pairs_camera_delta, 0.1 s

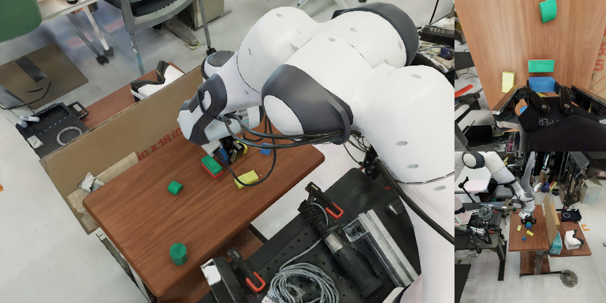R -9 8 1175, 0 61 79, -64 -61 47, 60. Camera 972, 0 -61 -79

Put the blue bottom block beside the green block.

position x=+1 y=+5 z=+6 rotation rx=-0.2 ry=+0.0 rz=+0.0 grip=-40
